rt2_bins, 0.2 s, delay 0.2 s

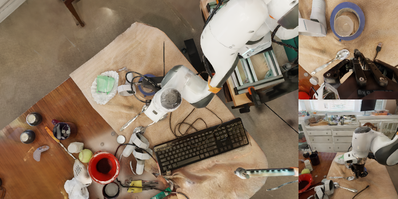R 484 199 73, 7 -8 -99, -98 17 -8, 13. Camera 555 292 1152, -3 -11 -99, -97 26 0

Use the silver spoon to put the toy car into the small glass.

0 135 129 128 114 117 104 255
